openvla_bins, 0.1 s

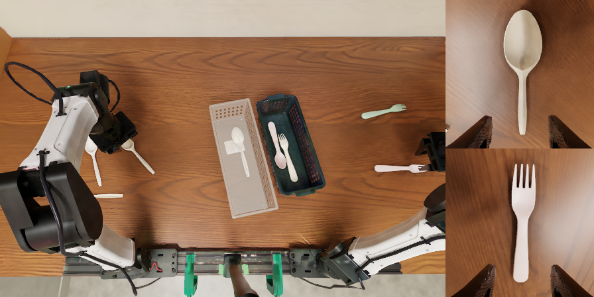R 559 36 732, -2 33 94, -1 94 -33, 41. L -279 -14 747, 1 34 94, 73 -64 23, 42. Camera 786, 0 -33 -95

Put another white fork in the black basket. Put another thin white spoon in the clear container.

127 128 128 128 128 128 115 128 128 128 128 128 128 117
